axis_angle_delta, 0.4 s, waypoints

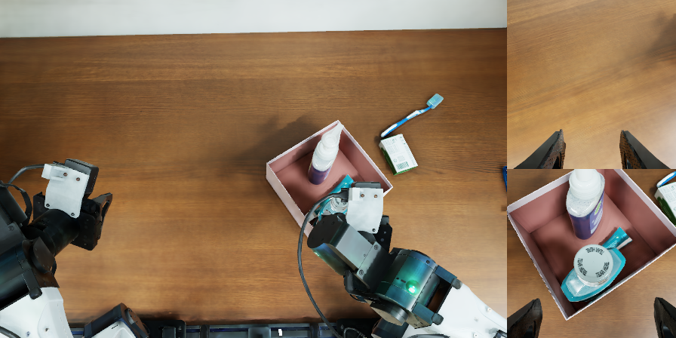R 195 -153 197, 68 -2 -73, -3 -100 0, 70. L 224 272 250, 70 -24 -67, -32 -95 0, 35. Camera -1 7 920, 37 0 -93, -1 -100 -1

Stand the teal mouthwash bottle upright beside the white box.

right position: 4.1 0.2 -4.4; rotation: -0.19 -0.08 -0.98 1.8; gripper: 7.0
left rotation: 0.62 0.71 0.34 0.1; gripper: 3.5
